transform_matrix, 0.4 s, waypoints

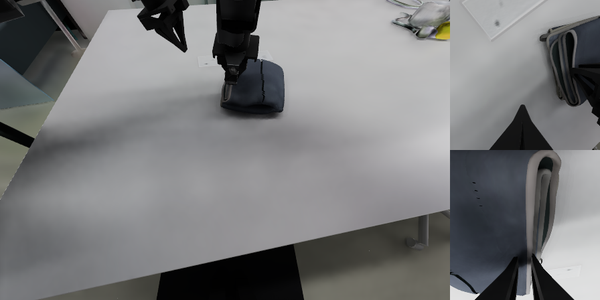R 607 1 55, 23 -1 -97, 13 99 2, 15. L 638 138 113, 5 -34 -94, -44 -85 29, 0. Base. Camera 218 27 306, 49 0 -87, 1 -100 0
right matrix: -0.964 0.126 0.235 0.607 0.126 0.992 -0.013 0.001 -0.235 0.017 -0.972 0.055; gripper: 0.015
left matrix: 0.896 -0.441 0.055 0.638 -0.397 -0.851 -0.344 0.138 0.198 0.286 -0.937 0.113; gripper: 0.000
base: 0.000 0.000 0.000

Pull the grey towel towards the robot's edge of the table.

right matrix: -0.971 0.119 0.209 0.598 0.147 0.981 0.126 -0.010 -0.190 0.153 -0.970 0.073; gripper: 0.000
left matrix: 0.895 -0.442 0.059 0.643 -0.395 -0.847 -0.357 0.123 0.208 0.296 -0.932 0.109
base: 0.000 0.000 0.002
